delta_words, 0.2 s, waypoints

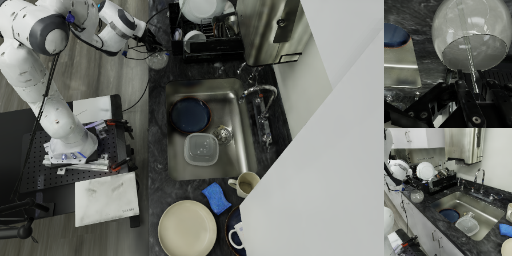R -153 1031 965, 60 79 12, -19 -1 98, 23. Camera 1152, 1 89 45, 100 -1 0

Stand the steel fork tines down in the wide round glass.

R left 23 up 51 near 7 tipnear 1 ccw 4 open 1
